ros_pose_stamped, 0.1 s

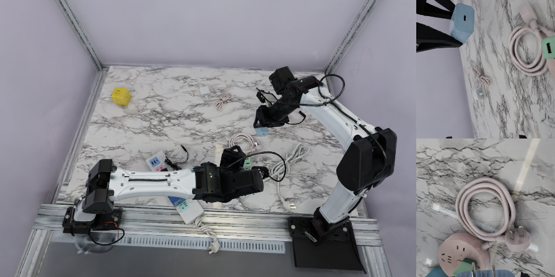R 333 -196 152, 5 36 -93, 26 -91 -33, 42. L 192 -98 194, 82 -24 -52, -51 11 -85, 46. Camera -114 -29 872, 47 3 -88, 4 -100 -1
right_pose: {position: {x: 0.3328, y: -0.1962, z: 0.1524}, orientation: {x: -0.975, y: -0.126, z: -0.050, w: 0.178}}
right_gripper: {position: 0.0424}
left_pose: {position: {x: 0.1915, y: -0.0977, z: 0.1942}, orientation: {x: -0.534, y: 0.689, z: -0.398, w: 0.287}}
left_gripper: {position: 0.0460}

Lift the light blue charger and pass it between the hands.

right_pose: {position: {x: 0.3049, y: -0.1666, z: 0.1599}, orientation: {x: -0.979, y: -0.099, z: 0.014, w: 0.175}}
right_gripper: {position: 0.0000}
left_pose: {position: {x: 0.1912, y: -0.1218, z: 0.1912}, orientation: {x: -0.472, y: 0.702, z: -0.405, w: 0.346}}
left_gripper: {position: 0.0470}
